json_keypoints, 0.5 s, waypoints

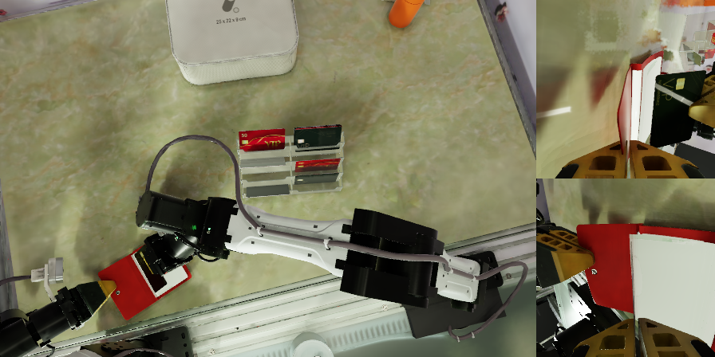R 160 228 59, -26 69 -68, 21 -64 -74, 1. L 138 332 31, 30 -83 -47, 16 -44 88, 1. Camera 144 17 808, 16 -4 -99, -23 -97 0
{"right": {"points": [191.9, 145.2, 140.2, 158.3, 234.3, 66.5, 162.7, 221.1, 51.4]}, "left": {"points": [101.6, 431.0, 88.0, 139.9, 327.0, 40.6, 136.5, 336.3, 22.2]}}

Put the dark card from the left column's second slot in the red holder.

{"right": {"points": [191.2, 144.6, 135.7, 150.8, 254.3, 85.0, 169.6, 199.1, 22.6]}, "left": {"points": [101.6, 431.0, 87.9, 139.8, 327.2, 40.2, 136.6, 336.1, 22.5]}}
